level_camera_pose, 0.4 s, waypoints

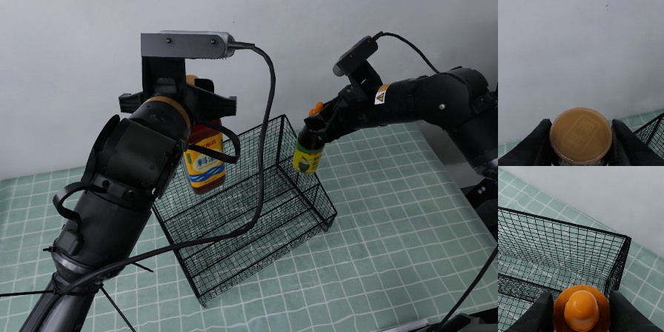R 121 421 393, -52 70 48, 68 0 73, 31. L -85 324 356, 4 46 89, 100 0 -4, 32. Camera 790, 0 83 56, 100 0 0
R530605348448570548568500573031 L479581339504546589600500496032

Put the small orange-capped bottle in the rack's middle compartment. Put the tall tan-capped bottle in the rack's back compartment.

R530607349449571547569501573000 L479580340504544590600500495000
